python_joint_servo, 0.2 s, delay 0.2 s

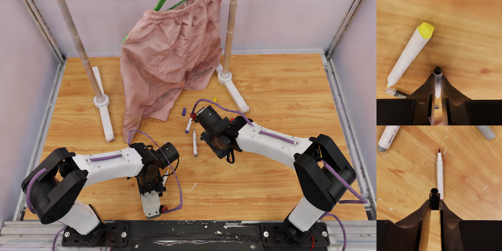R joints 44 94 61 -34 12 1, 263 -92 67, 40 13 -91, 63 -76 17, 12. L joints -49 88 43 -46 -1 115, 178 148 14, -1 3 -100, -27 96 3, 8. Camera -171 -9 979, 50 3 -86, 0 -100 -3
right.servo_j([0.775, 1.649, 1.063, -0.592, 0.202, 0.013])
right.gripper.move(0.012)
left.servo_j([-0.861, 1.536, 0.750, -0.809, -0.019, 2.004])
left.gripper.move(0.008)

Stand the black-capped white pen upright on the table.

right.servo_j([0.794, 1.474, 0.849, -0.333, 0.316, 0.004])
right.gripper.move(0.000)
left.servo_j([-0.710, 1.480, 0.880, -0.972, 0.214, 2.021])
left.gripper.move(0.000)
